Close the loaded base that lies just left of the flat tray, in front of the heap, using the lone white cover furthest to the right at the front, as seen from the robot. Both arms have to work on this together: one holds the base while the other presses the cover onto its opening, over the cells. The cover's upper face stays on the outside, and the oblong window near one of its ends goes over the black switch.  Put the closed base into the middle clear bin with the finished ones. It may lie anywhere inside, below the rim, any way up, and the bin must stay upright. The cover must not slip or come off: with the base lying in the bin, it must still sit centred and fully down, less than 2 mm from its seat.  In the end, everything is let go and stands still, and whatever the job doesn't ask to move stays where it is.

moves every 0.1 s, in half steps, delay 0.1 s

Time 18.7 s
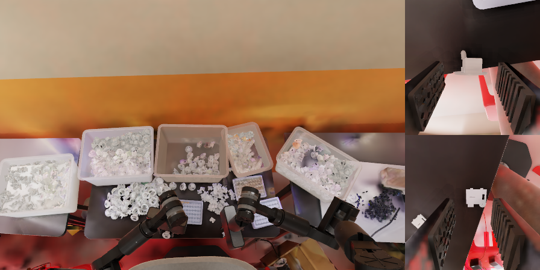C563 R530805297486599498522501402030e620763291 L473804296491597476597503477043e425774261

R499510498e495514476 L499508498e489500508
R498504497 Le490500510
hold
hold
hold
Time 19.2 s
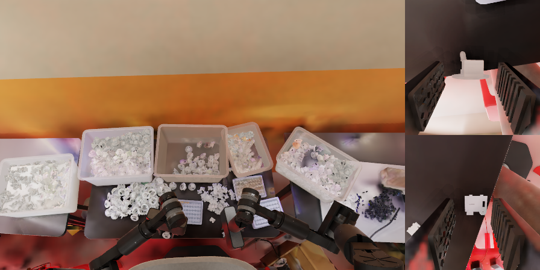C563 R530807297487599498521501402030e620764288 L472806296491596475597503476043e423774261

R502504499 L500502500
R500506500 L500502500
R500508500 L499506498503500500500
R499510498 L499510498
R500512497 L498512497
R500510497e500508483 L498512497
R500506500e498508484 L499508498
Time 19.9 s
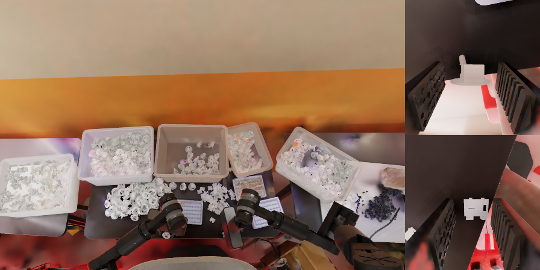C563 R530809297487599498521501402030e620765287 L472808296491597477597504476043e422775261

R499504498 L499506498
hold
hold
hold
hold
R500502500500502500469 L500500500502500499460
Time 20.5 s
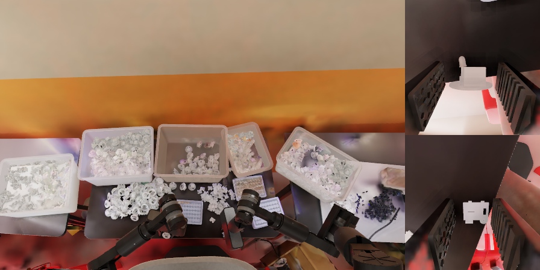C563 R530810297487599498521500402030e620766285 L472809295491597477597504476043e421775260

R500502500500502500469 L500500500502500499460
R500500500500500500482 L500500500500500500469
R500500500500500500482 L502500499500500500469
R502498499500500500482 L500500500500500500469
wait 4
R500494500 L502490499499498498490
R500486500 L500482500498496497490
R498470501 L504466502494486495490
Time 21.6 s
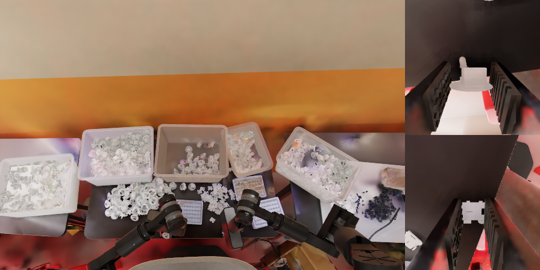C563 R530810296487599497521500402018e619765286 L472808295491597477597503477032e422775260

R497456502500498500490 L508454501488480494490
R483440507503486498490 L523452501479466485490
R476430515506472495490 L533452501472452479490
R453422517507456492490 L543460501463438473490e540488490
R440420519507444490490 L550468503459430471490e512496493
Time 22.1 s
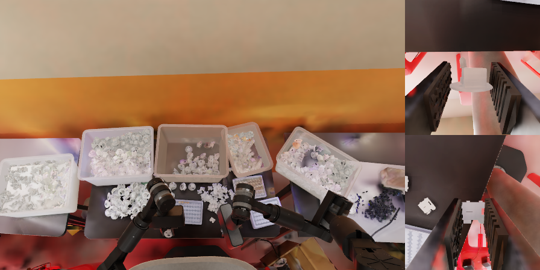C563 R527796297491600497534500406018e612759298 L477797295513590459599490509032e432773257

R422420523508434491490 L546476511457430472490
R416424524508430494490 L546478516457430472490
R412434522506432495490 L547484520456428470490e488510459
R411444521505436496490 L546490526456428470490e482514446
R427462516503448500490 L539496526459434475490
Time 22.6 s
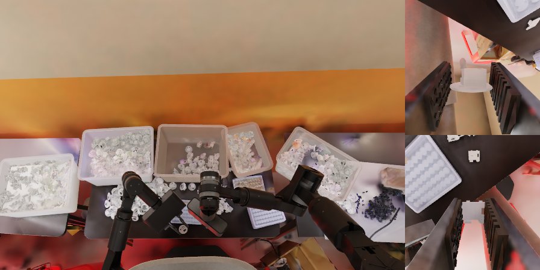C563 R509779302500600499582500443018e586743315 L491790299566560455565483574032e433773251

R442476513501460502490 L535496524461440477490
R468498507502478499490 L530496517471454481490e490508443
R484512502502492499490 L519502509481468487490e481508454
R496518501 L506504501489486496490
R498518501 L500502497
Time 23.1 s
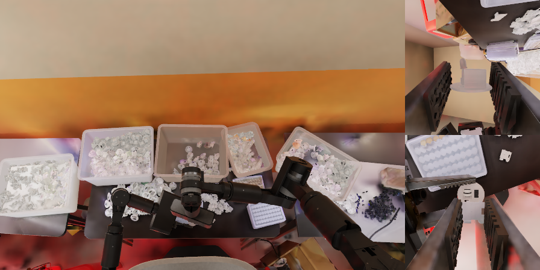C563 R499777304500600501594500466018e576735319 L499789304590537476526498596032e431775237

R500514500 Le454514502
R502508499 Le438518503
L495508496
hold
L503496500
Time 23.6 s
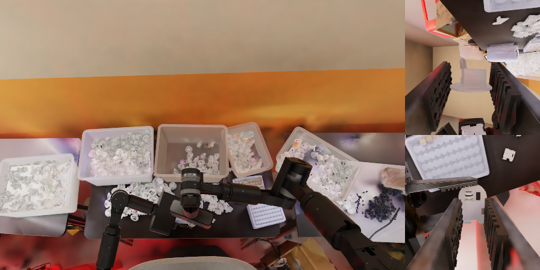C563 R498779304500600501594500466018e577736319 L498790304590538476526499597032e425777237

hold
hold
hold
hold
hold
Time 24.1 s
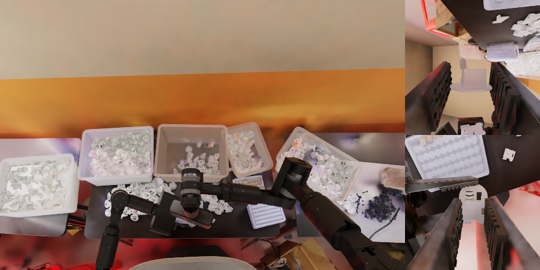C563 R498779304500600501594500466018e577736319 L499790304590537476526499597032e424777237

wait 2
R499506498
R499510498
R499518498
R499526498
R502522499
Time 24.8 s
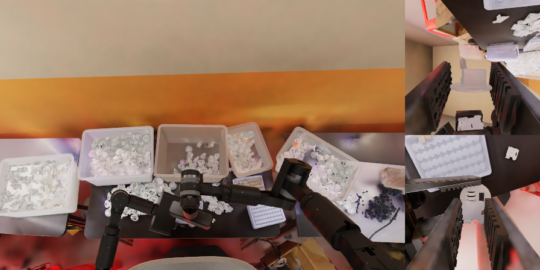C563 R497781304500600501594501467018e577737318 L499790304590537476526499597032e424777237

R502516499
R503508500
hold
hold
hold
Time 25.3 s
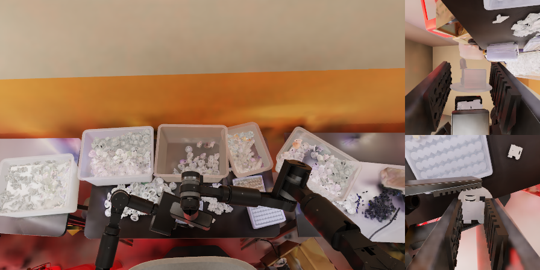C563 R498784304500600501594500466018e578738317 L499790304590537476526499597032e424777237

hold
R500502500
R501506502
R502510503
R502514503
R501512502
R500510500
R500508500
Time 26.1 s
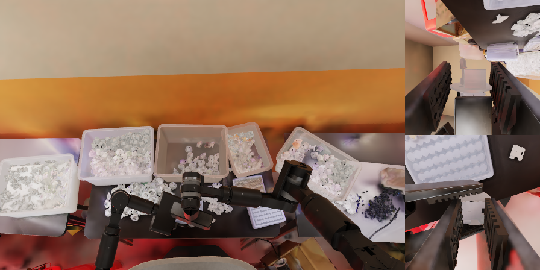C563 R498786304500600501594500467018e579739317 L499790304590537476526499597032e424777237

R502508499
R500506500
R499504498
hold
hold
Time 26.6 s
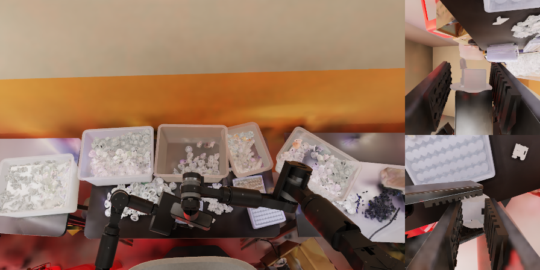C563 R497788304499600501594501466018e579740317 L498790304589538476526500597032e424777237

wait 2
R500500500500500500514
R500500500500500500505
R497496500
R500490500
R497484500
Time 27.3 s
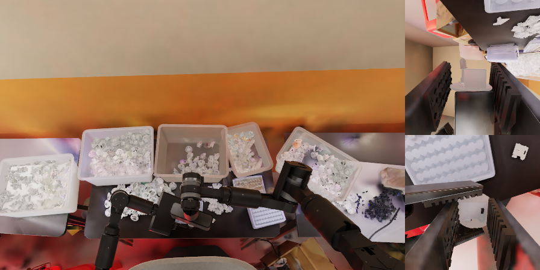C563 R498788304500600501594501467023e579740317 L498790304589538476526500597032e424777237

R496482501
R496488501
R498496501
hold
hold
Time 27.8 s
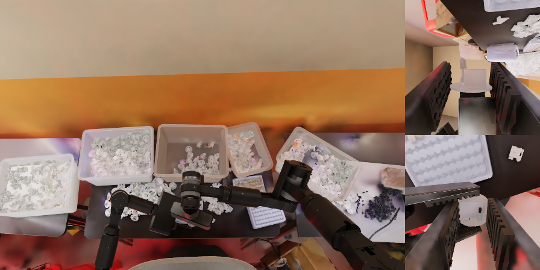C563 R498786304500600500594500466022e578739317 L498790304590538476526499597032e424777237

R499500498500500500477
R500502500500500500477
R500506500501500502492
R500508500
R503508500
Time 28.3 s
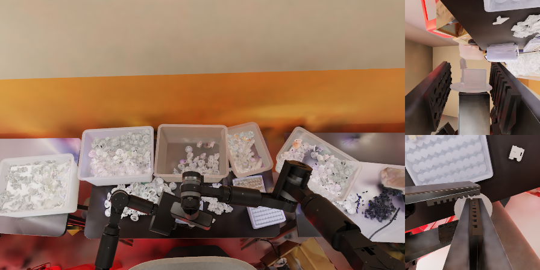C563 R498786304500600501594500466000e578739317 L498790304590538476526499597032e424777237

R503510500
R500510500
R500508500
R502506499
R502506499
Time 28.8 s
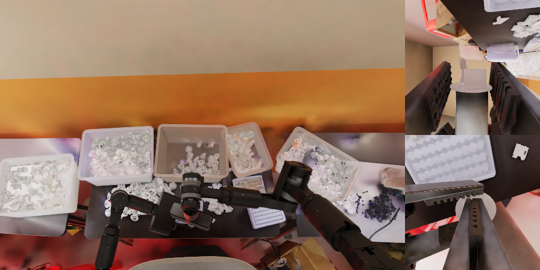C563 R497787304499600501594501466000e579739317 L498790304590538476526499597032e424777237

R500504500
hold
R500488500
R500476500
R498454497
R496438495
R495444496
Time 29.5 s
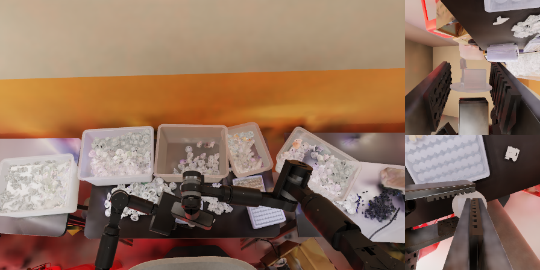C563 R499783304500600501594500466000e578738318 L498790304590538476526499597032e424777237

R495458496
R496478498
R497492500
hold
hold
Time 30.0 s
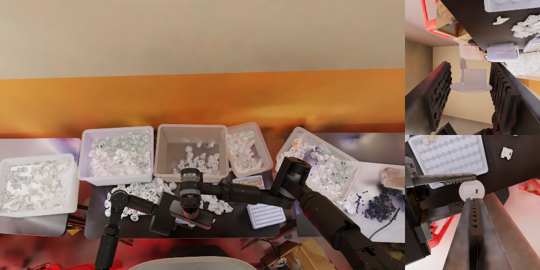C563 R498775303500600501594500466000e576736319 L498790304590538476526499597032e423777239

hold
R512498499500500500530 L499486508505504506490
R524494499500500500530 L499472516508508514490
R556486501500500500518 L498446538519518529490e457498611
R580482503 L495426558527526540490e449482670
R604480506 L488422591534534549490
R616480506 L491418616536536553490
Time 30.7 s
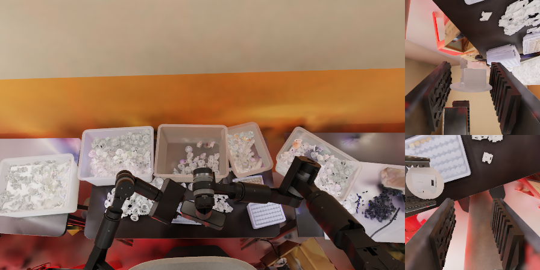C563 R510771302499600500594501467029e585735321 L497779313573561470541495591032e418773262

R608482508 L493432639537534550490e493374726
R598486508 L493450649533534548490e488352703
R569490506 L484484653528528544490
R555490521505500496500 L487502648526522538490
R528494514 L491534626519516529490
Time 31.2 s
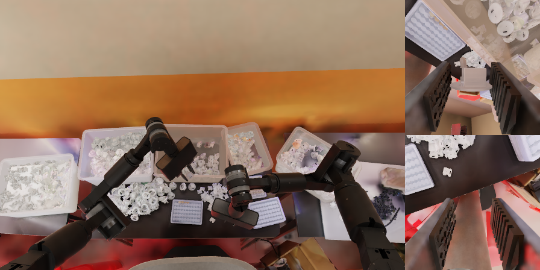C563 R532768302499600499594501467029e609722331 L494769348531592476568496574032e418743310

R514496512 L493556612513512521490e511410559
L493582578507506512490e503444535
L489592556503500508490
L492592523
Re500472510 L498582504
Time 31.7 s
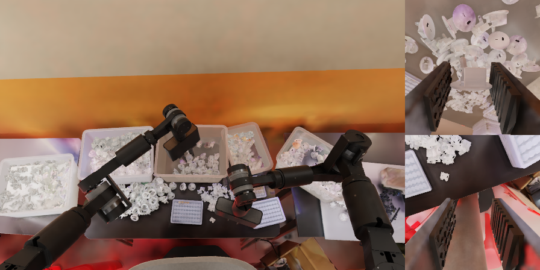C563 R535767303500600500594501467029e612712335 L493788370518597482573499568032e422728320

Re501466512 L500562497
R502500506 L499544496
L500526497e497496502
L499514498e495494506
Re499472508 L497506502
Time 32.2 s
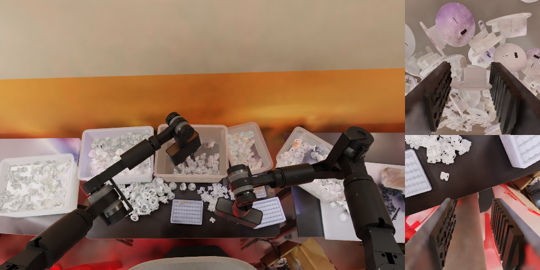C563 R535767303499600501595501467029e613708336 L494800369518597481573500568032e423729319

Re499474508
hold
hold
hold
L500500500500500500514
L500498500500500500513
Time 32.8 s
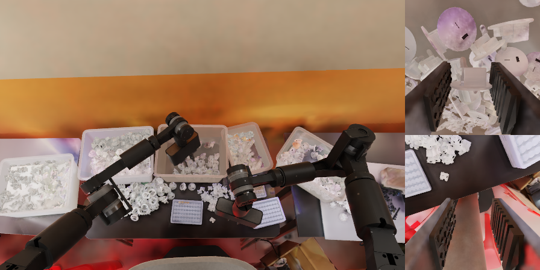C563 R535767303499600501595501467029e613706337 L493800370517597481573500568032e423729319

L500498500500502500509
L500496500
L498490501
L497484502
L496462505
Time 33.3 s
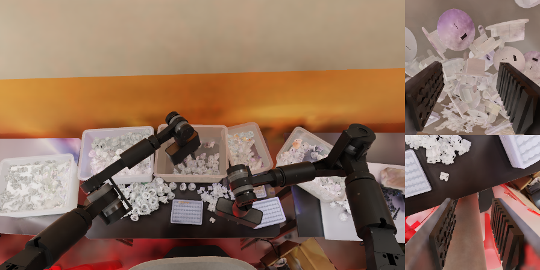C563 R535767303499600501595501467029e613706337 L493799370517597482574500567045e423728320

L495444506
L498418507
L496402505
L499402506
L501410504
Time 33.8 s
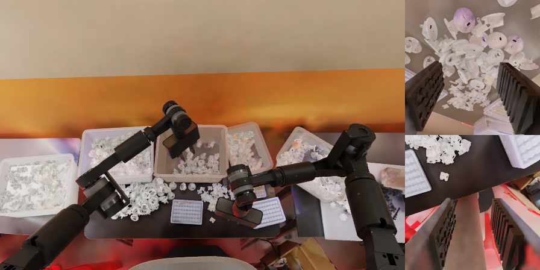C563 R535767303499600500595501467029e613706337 L492781370517597481574500567045e421723323

L501436504
L501458504e489472516
L501480502e488480511
L496494505
hold
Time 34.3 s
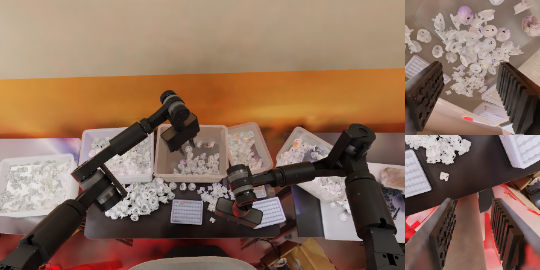C563 R535767303499600500595501467029e613706337 L492768371517597481574500567045e420717326

hold
hold
hold
hold
hold
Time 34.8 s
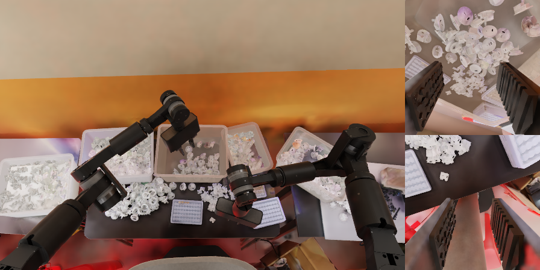C563 R535767303499600501595501467029e613706337 L492768371517597482574500567045e420716326

hold
hold
hold
hold
hold
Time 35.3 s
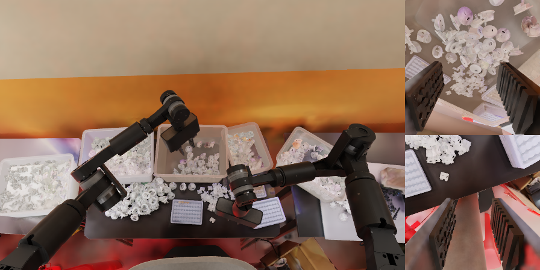C563 R535767303499600501595501467029e613706337 L492768371517597482574500567045e420716326

hold
hold
hold
hold
hold
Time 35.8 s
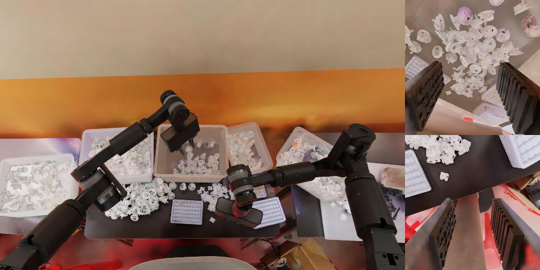C563 R535767303499600501595501467029e613706337 L492768371517597482574500567045e420716326

done
